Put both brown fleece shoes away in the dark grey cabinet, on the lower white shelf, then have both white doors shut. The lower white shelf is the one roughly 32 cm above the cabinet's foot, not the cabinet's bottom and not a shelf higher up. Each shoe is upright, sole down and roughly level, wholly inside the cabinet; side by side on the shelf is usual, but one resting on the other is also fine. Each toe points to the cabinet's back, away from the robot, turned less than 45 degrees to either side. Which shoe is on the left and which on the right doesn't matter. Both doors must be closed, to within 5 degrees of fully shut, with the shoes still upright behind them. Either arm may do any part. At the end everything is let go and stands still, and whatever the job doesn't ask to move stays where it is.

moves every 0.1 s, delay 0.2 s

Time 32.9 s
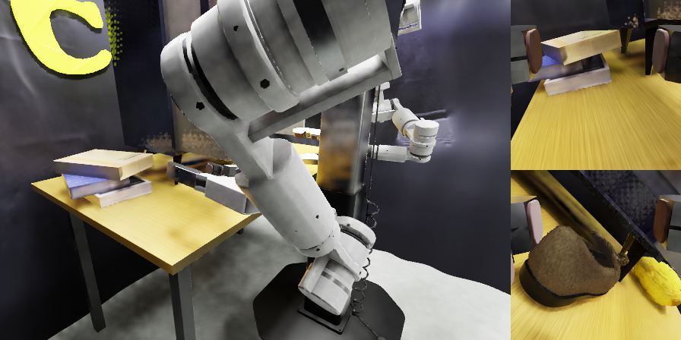C518 R540563518408500540530433568101e648530548 L470558426434497575573518566102e498502311

L561510514505518490500e500498498
L545508507503513493500e500498499
L526505503501508496500e499499499
L510502501500503498500e499499499
hold
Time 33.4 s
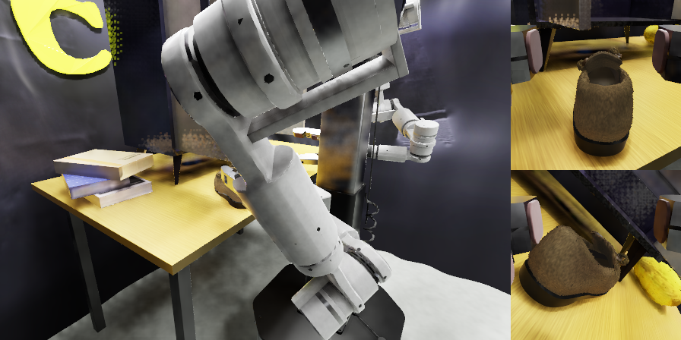C518 R540563518408500540530433568101e648530548 L498563433458499591591500542102e498501310

hold
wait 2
R496503502 L499502501
R491506504500499500500 L499504501
R489507506 L499504501
R488507506501498501500 L499504502e511499496
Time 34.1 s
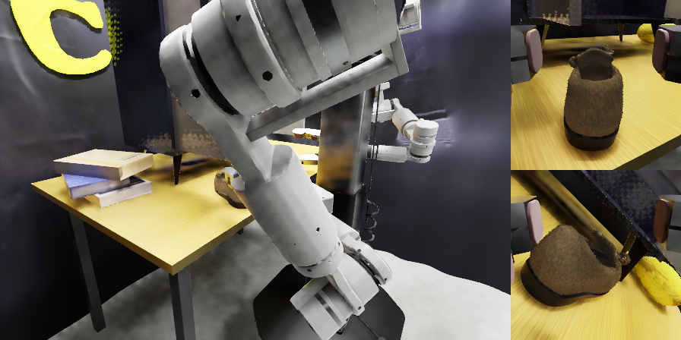C518 R538564519408501539529433569101e647530549 L499564433459499591591500541102e499501310

R488507505 L499504502e512498496
R488507506500498500500 L498504500
R493504503 L499502501
R494504505 L499502501
R491506506 L499504501
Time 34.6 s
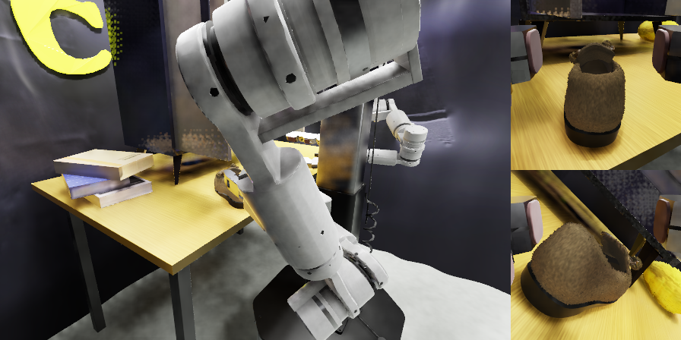C518 R533567521407500537527433569101e644530552 L498565434459499591591500541102e501501310

R490506508501501500500 L499504502
R490506508 L499504502
R490507508 L499504502
R489506508 L499504502
R497503510500504500500 L498504503500499501500
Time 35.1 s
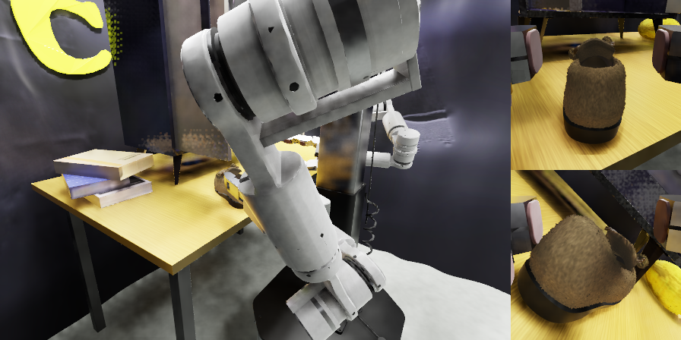C518 R529571525407500537527433568101e642530552 L498567435459499591591500541102e502503311

R504501512500508500500 L498506504
R506501511500509500500 L498506504
R505501508500506500500 L498505503
R506501509499505500500 L498504503
R508500511499506500500 L498505503
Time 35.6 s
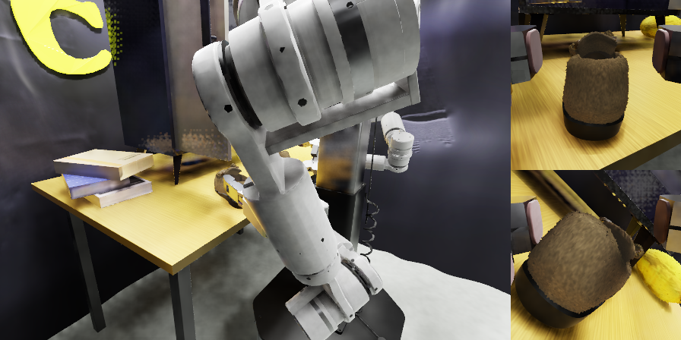C518 R529572530411500546534432565101e640531547 L497570436458499591591500542102e503505312

R509500511500507500500 L498505503
R509500510500507500500 L498504504
R506500507500505500500 L499503503
R505503506495503503500 L498505505
R507505507491503507500 L496508507
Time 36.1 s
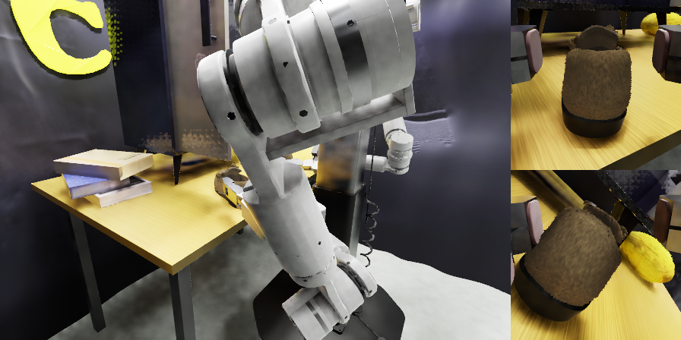C518 R533572535417500556541433561101e640531542 L496572438458499591591500542102e503507314

R506505505490502508500 L495509509
R505506503489501508500 L495509510
R504506502489500508500 L495507510
R504506502490500507500 L495506510
R502504502494501504500 L497504506
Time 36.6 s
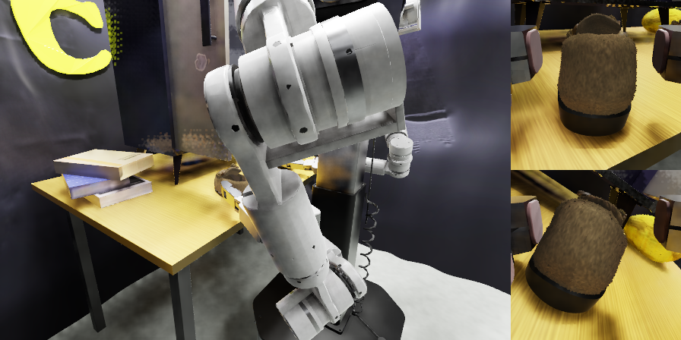C518 R536575538419499558552453572101e640530539 L494577442458499591591500542102e504509317

R501503501494501504500 L497503506
R502504501493500506500 L497503508
R502504501494500505500 L496503507
R501504501494500504500 L496503506
R501503500493500505500 L497502507
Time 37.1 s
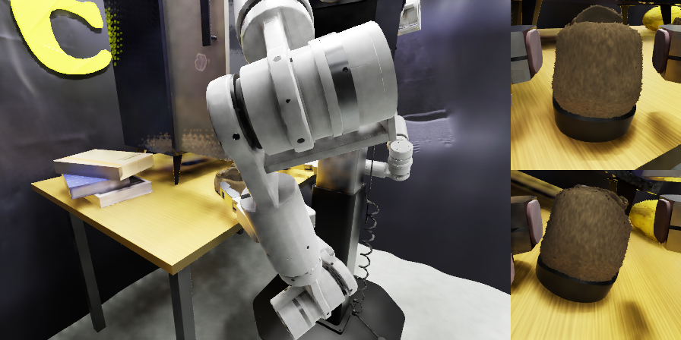C518 R537577538419499559556467576101e640530538 L492578446458499591591500542102e504511319

R501503501494500504500 L497501507
R501503501496500503500 L497501505
R501503501496500503500 L497501505
R500503500496500503500 L498501505
R500503500496500503500 L498501504
